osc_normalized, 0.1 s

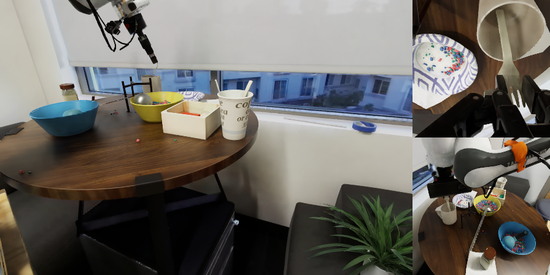R 679 323 165, 33 -22 -92, 52 85 -2, 23. Camera 161 -481 246, 64 64 -42, 70 -71 -2

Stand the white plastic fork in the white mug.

[-0.001, 0.001, -0.014, 0.000, 0.000, 0.000, 0.99]
